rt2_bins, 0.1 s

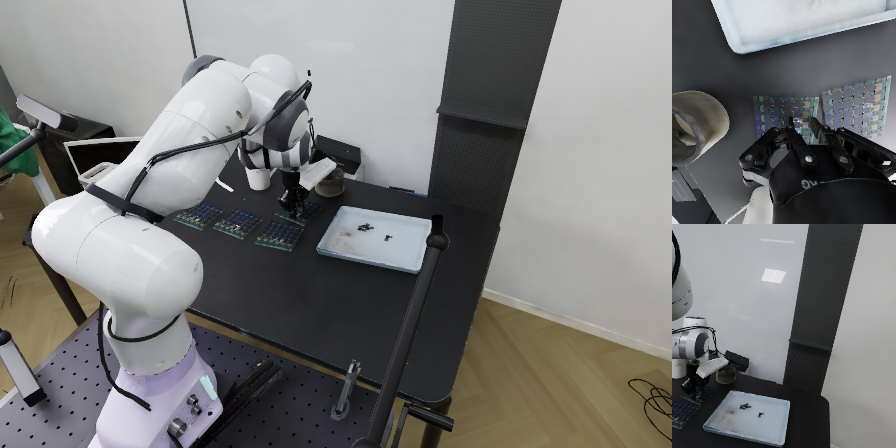R 679 110 18, -1 0 -100, -99 16 1, 35. Camera -285 -437 862, 71 31 -63, 39 -92 -1

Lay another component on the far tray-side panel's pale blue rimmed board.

0 128 128 133 128 128 130 154
